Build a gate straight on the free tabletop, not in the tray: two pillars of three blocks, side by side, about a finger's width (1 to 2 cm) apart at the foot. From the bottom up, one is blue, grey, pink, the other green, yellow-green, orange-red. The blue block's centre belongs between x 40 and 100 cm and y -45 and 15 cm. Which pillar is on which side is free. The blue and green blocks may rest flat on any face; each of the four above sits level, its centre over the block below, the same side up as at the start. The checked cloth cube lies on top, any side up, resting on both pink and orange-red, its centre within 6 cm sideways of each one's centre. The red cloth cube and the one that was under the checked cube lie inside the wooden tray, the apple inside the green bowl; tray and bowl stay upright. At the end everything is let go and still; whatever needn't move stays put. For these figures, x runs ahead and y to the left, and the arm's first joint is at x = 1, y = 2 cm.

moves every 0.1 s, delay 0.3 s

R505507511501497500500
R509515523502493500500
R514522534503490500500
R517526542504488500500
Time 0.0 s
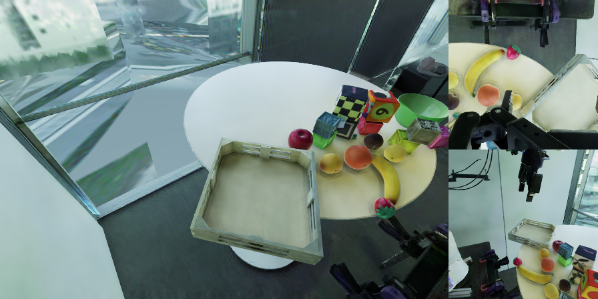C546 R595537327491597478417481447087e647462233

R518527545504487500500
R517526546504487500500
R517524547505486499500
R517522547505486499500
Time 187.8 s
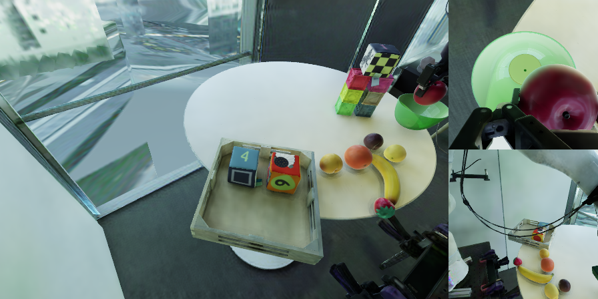C546 R666597407503600500403503477072e633481302

R508500508500499504490
R509499508500499504490
R508498508500499504490
R507498508501499504490
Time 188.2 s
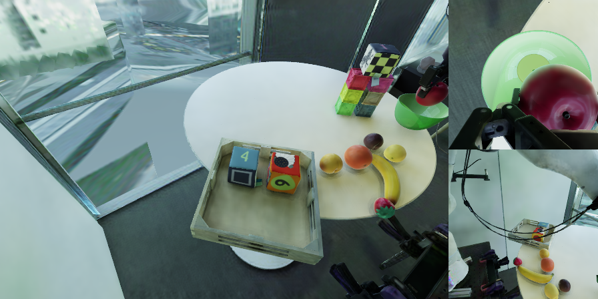C546 R669599408503600500403503477072e634483304

R506497508501499504490
R503495507501499503490
R502493507501499503490
R501492507501499503490
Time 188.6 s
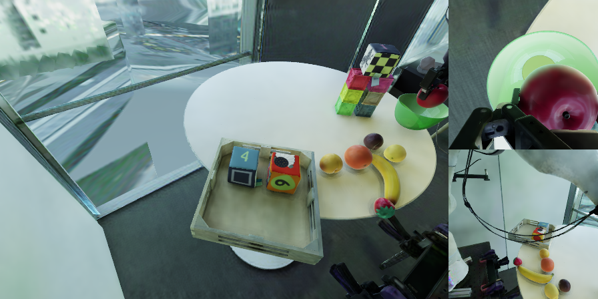C546 R672601408503600499403503477072e635485306

R500491507501499503490
R500491507501499504490
R500493505501499503490
R500495503
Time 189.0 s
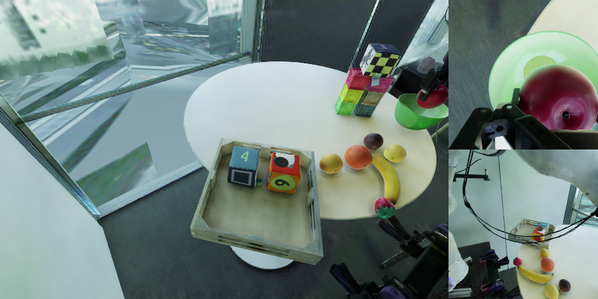C546 R672601409503600499403503477072e635485306

hold
hold
R498501499
hold
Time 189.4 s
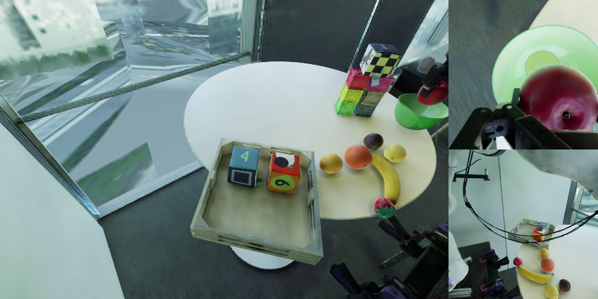C546 R673599410501600500403501476072e636485306

hold
hold
hold
R501507500
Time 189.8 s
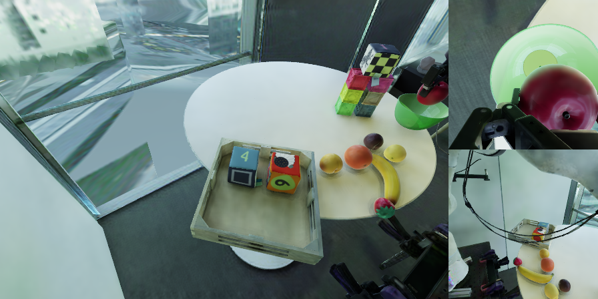C546 R672599410500600500403500476072e636485307

R500514501
R500525501
R501534502
R502538504
R503536505
R503530505
R502523506
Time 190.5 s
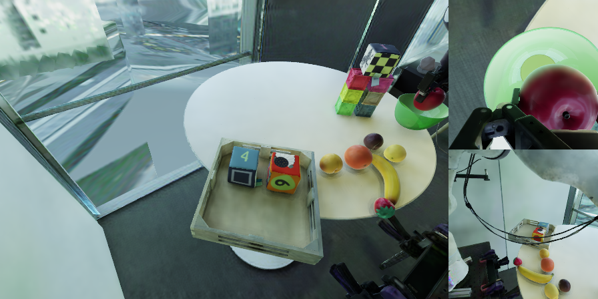C546 R672606409499600498403499476072e636488309

R502517506
R502513506
R502511506
R502510506
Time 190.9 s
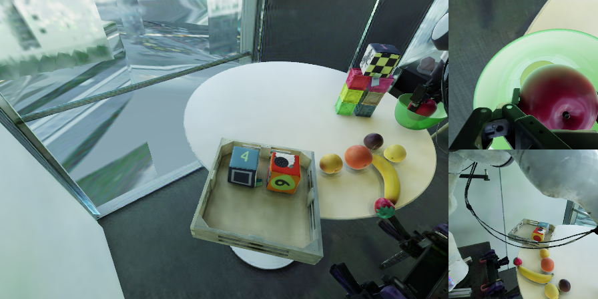C546 R672615409499600498403499476072e637492312

R502510506
R502508506
R502508506
R502507507
